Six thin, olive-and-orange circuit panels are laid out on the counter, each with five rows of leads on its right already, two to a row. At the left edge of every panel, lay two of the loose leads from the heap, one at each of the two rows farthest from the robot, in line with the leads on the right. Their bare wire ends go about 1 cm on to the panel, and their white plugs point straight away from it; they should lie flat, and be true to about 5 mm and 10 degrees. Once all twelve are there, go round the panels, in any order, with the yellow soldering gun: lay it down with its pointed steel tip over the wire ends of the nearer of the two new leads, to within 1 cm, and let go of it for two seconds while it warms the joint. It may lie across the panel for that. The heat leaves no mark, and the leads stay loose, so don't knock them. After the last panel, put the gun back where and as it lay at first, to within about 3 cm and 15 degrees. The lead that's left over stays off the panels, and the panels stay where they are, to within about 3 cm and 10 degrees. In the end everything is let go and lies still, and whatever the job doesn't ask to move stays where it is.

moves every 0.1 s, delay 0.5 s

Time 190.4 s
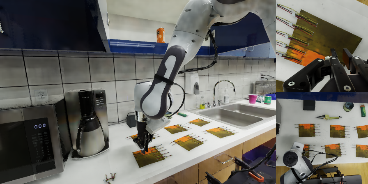C508 R500590382498600503427500431018e569441339

R461508479497527497500
R471508484497520497500
R474508486497517497500
R477508488497516497500
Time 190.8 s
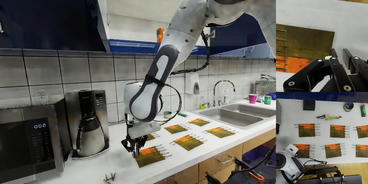C508 R489590375497600503411499454018e564444336

R478508488497515497500
R480508488497514497500
R482508489497512497500
R485508490497510497500
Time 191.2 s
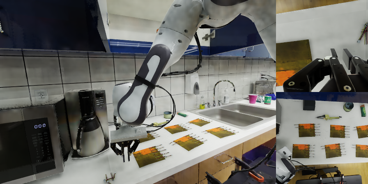C508 R479590370497600503403498475018e559446334

R487508491497508497500
R489507491497507498500
R489507491497507498500
R489507490497507497500
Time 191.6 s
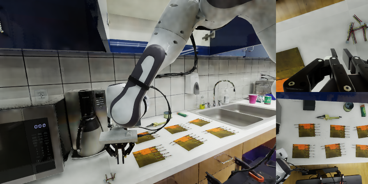C508 R473590367498600503400498491018e556448332

R491507492497505497500
R493507493497504497500
R496507494497502497500
R498507495497502497500
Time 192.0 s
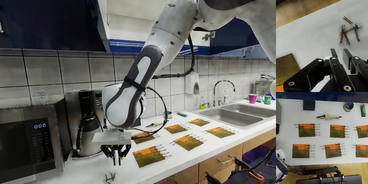C508 R470590365498600503400498499018e554449331

R498507495497501497500
R498507495497501497500
R497506496
R497504497
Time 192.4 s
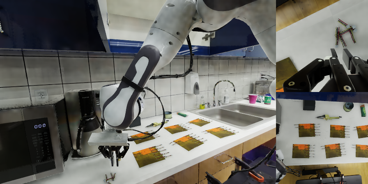C508 R468590364498600503400497503018e553450331

R498502499
hold
hold
hold
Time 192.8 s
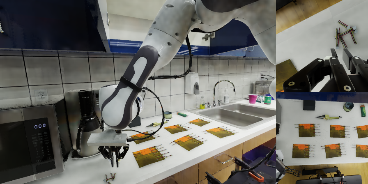C508 R468591364499600501400499505018e552450331

hold
hold
hold
hold
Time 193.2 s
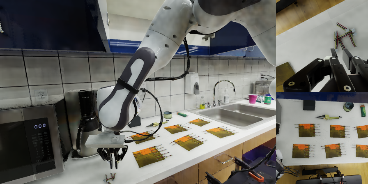C508 R467592363500600500400500505018e551452331

hold
hold
hold
R501505490
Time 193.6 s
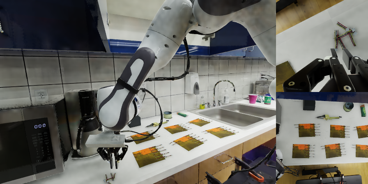C508 R467592363500600500400500504018e551452331

R500510483
R500512480
R499514479
R498515482
R497515486501501502500
R496513490501501502500
R496513493501502503500
R496513494501502503500
R496513495501502503500
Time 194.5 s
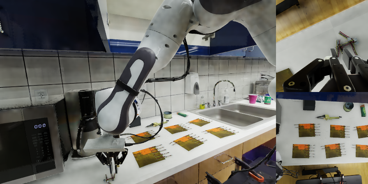C508 R468594358502600499400502502018e550452329

R496513495501502503500
R495513496501502503500
R495512497501502503500
R495512497501502503500
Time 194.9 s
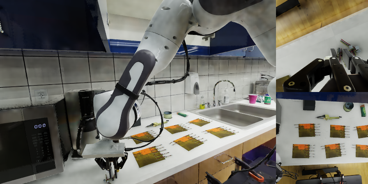C508 R468596356503600499400503501018e549453329

R495510498501502503500
R495508498501502503500
R495506498501502503500
R495506498501502503500
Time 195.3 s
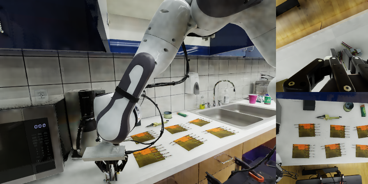C508 R468599355503600499400503501018e548454329

R495506498501502503500
R496506497
R498505498
R499504498
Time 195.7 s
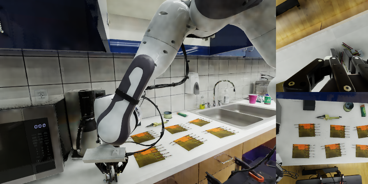C508 R468600355502600499400502501018e547455329

R500503499
R500503499
R501503499
R501503499
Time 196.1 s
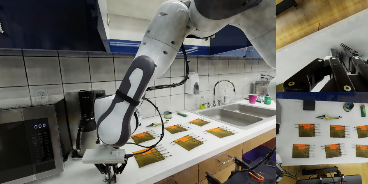C508 R467600355500600500400500503018e547455329

R501503499
R501503499
R501502499
R501502499
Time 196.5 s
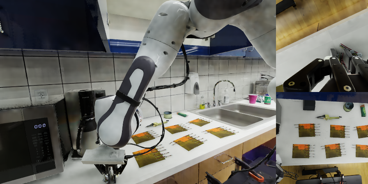C508 R467600355499600500400499503018e547455329

R501502499
R501502499
R501502499
R501502499500500499483
R501502499500500499483
R502503499500500499485
R503503500500500498493
R503503500500500498493
R503503500500500498493
R503503500
R503503500
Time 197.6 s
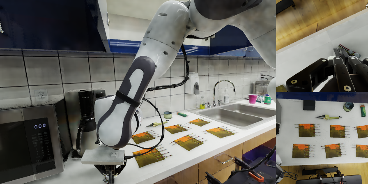C508 R466600354499600500400499504007e547455329

R503503500
R503503500
R503498500
R503494500
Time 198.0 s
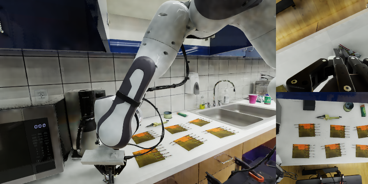C508 R466600354499600501400499503007e547455329

R503488500
R503482500
R503474500
R503465500
R504466501
R504470502
R505476503
R506480503
R507482503
R507482503
R506483503
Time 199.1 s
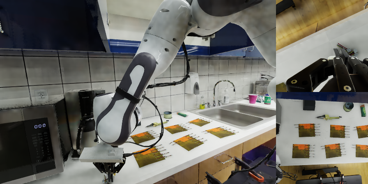C508 R465597354499600500400499503007e548454328

R505487503
R504493503
R503499501
R502503500
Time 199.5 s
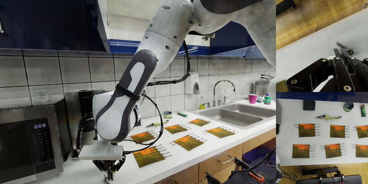C508 R465595353499600500400499503007e549452328

R500504499
R498503500
R497502500
R496502500
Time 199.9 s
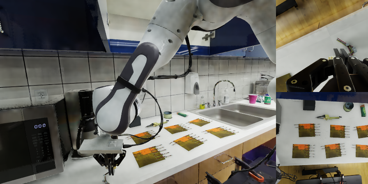C508 R467591354500600500400500504007e552450328

R497502501
R497502501
R497502501
R497502501
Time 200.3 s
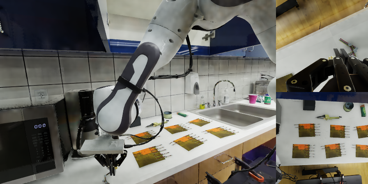C508 R468591354501600500400501504007e552450327

R499502509
R502502516
R506502527
R508501536
R510501539
R509501537
R506501530
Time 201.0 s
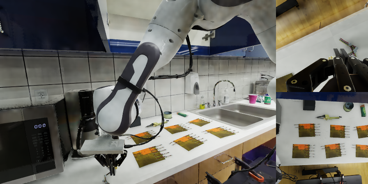C508 R468591355501600501400501504007e552450328

R502502518
R500502513
R499502511
R499501512
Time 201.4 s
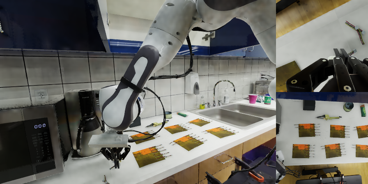C508 R471591364501600501400501505007e553450330

R500501513
R500501511
R500502511
R499502510
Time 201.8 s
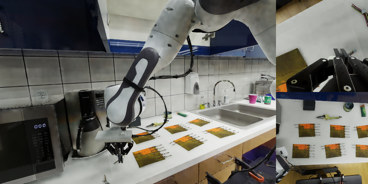C508 R473591371501600501400501505007e553450333

R499502511
R499501509
R498501506
R498501504
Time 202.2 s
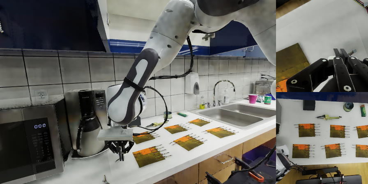C508 R474591374501600502400501505007e554450334

R497501502
R497501502
R497501501
R498501500
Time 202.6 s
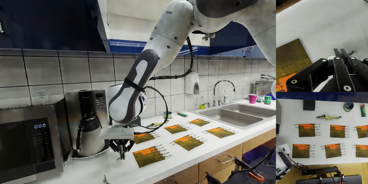C508 R475591376501600502400501505007e554450335

R498501498
R499500497
R499500497
hold
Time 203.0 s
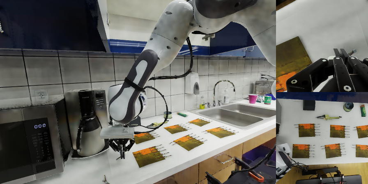C508 R475591377501600502400501504007e554451335

hold
hold
hold
R497499495
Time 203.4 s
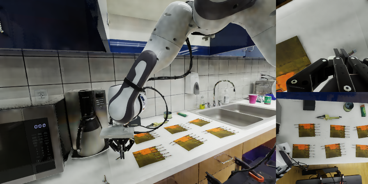C508 R474592377500600501400500503007e553451336

R492499489
R487505483
R484511479
R487518482
R490523488
R494522495
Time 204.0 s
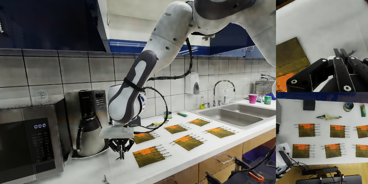C508 R474592376500600500400500503007e553451335

R495520500
R495513502
R495507502502502502493
R495503501502502502514
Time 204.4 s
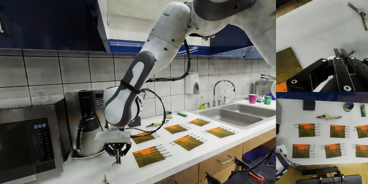C508 R470594371501600499400501502007e551453335

R496501501502502502510
R496501501502502501510
R497501501
R497501500
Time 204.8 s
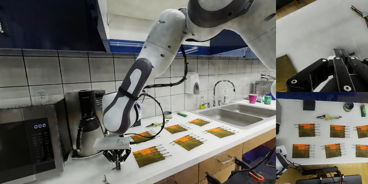C508 R470600370502600499400502502007e548456335

R498501500
hold
R501501502
R502500503
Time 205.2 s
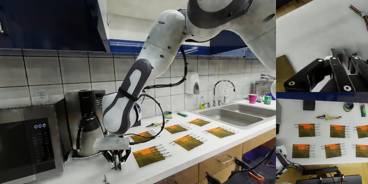C508 R470600370501600499400501502017e548456335

R502500503
R501500502
R501497501
R500494500
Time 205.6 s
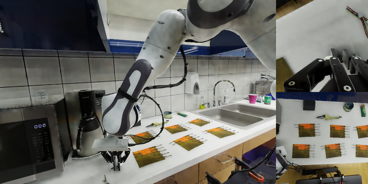C508 R469600369500600500400500504017e548456335

R500488500
R501482500
R501478499500497500500
R501474498500495499500
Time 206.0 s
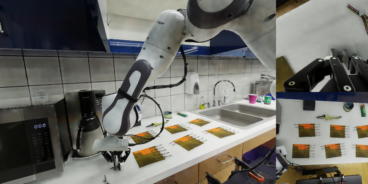C508 R469600370500600500400500504017e548456335

R498476496499489499500
R496480494499483498500
R497485493498485498500
R496490493498485497500
R496492494498486497500
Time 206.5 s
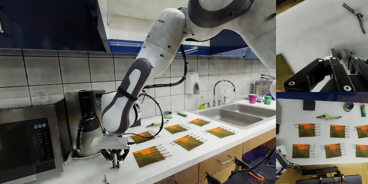C508 R467598371499600501400499504017e548456334

R496494495498485497500
R496495496498487497500
R499497497498469497500
R501498498498451497500
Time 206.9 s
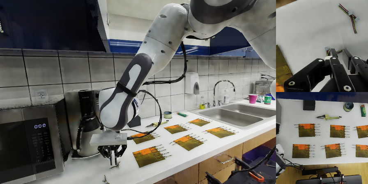C508 R465594371498600502400498494017e549454334

R503499499498437497500
R504499500498431497500
R504498500498428497500
R503498500498426497500
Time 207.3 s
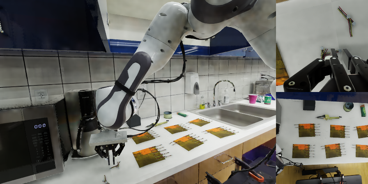C508 R462592369498600503402499479017e549455334

R503497499499426497500
R502497499499426497500
R502497499499426497500
R502497499499425497500
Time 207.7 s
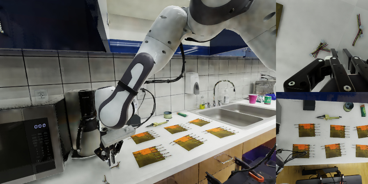C508 R462593369498600502432500427017e550455338

R499497500499443498500
R496497500498462498500
R494497499498476498500
R495497498499485498500
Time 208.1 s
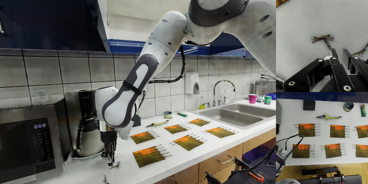C508 R462593369498600502490502400017e552455342

R497497499499491498500
R500497499499495498500
R501497500499496498500
R502497500499496498500
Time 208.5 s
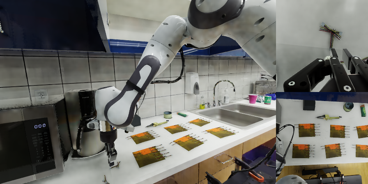C508 R462593369498600501551502414017e554456347

R502496500499497498500
R501497501
R500498501
hold
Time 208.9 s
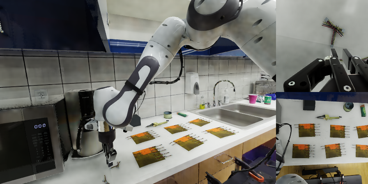C508 R460593368498600501557502418017e554457348

hold
hold
hold
hold
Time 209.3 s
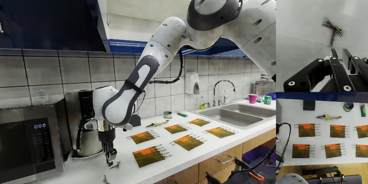C508 R461592368500600500559500419017e554457348

hold
hold
R503499500500492500500
R505499499500485500500
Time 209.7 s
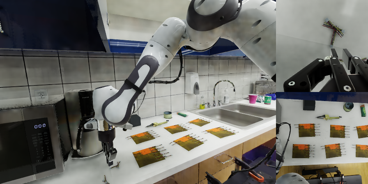C508 R461592369500600500559500420017e554458349

R508499499500480500500
R510500498500477500500
R512501497500476500500
R513501496500475500500
R513500495500475500500
R513500495500475500500
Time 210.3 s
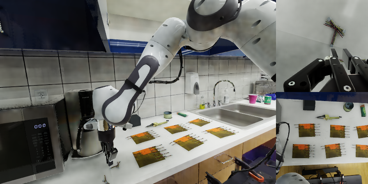C508 R461592369500600500566500425017e554458349

R513499495500475500500
R514499495500475501500
R514499495499475501500
R514498495500475501500
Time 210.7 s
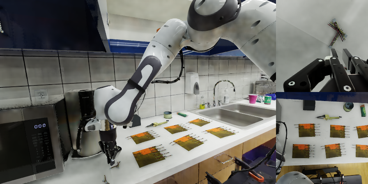C508 R462592369500600500583500444017e556457351

R512498496500482501500
R509498496500490501500
R507498496500495501500
R506497496
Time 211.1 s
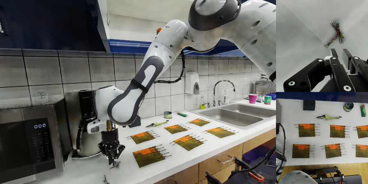C508 R465592368501600500594499467017e557457353

R506497496
R506498496
R505497497
R503497498
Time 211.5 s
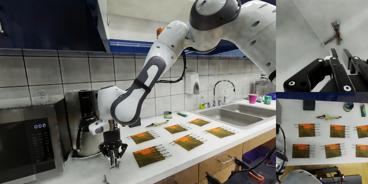C508 R466593368501600499599499483017e559457354

R502497499
R501498500
hold
hold
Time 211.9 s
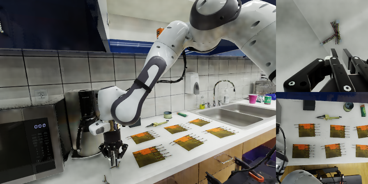C508 R467593368502600499599498485017e559457354

hold
R498501500
R498501500
R498501500
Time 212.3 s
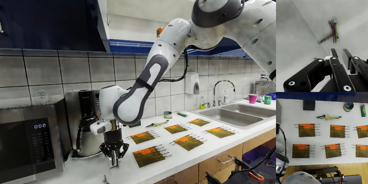C508 R468592367501600500599499485017e560455353

R498501500
R498501500
R498501500
R499507504
R499511508
R499512508
R498515508
R496515507
R495515507
R495512506
R495512505
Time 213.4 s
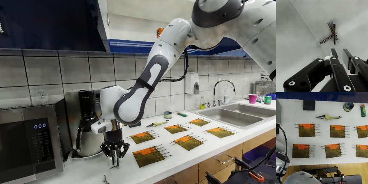C508 R469592368500600500599500484017e560455353

R495512505501500500500
R494511505
R494510504
R494510504
